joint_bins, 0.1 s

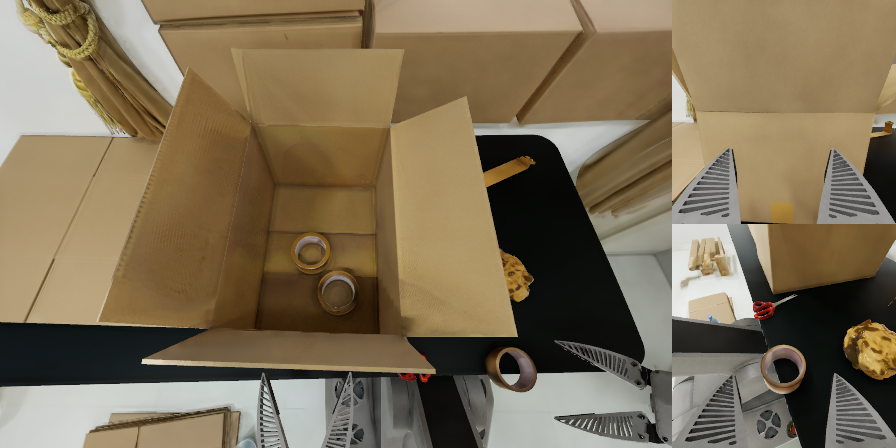R joints -128 -57 29 -134 17 -23 53, 266 -183 103, 20 62 -76, 95 -31 0, 119. L joints 147 -3 -9 -127 -9 -31 -11, 275 284 202, 99 1 -15, 1 -100 0, 120. Camera 321 238 698, 40 0 -91, 0 -100 0

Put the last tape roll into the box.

128 128 127 129 127 129 127 255 128 128 128 128 128 128 128 254
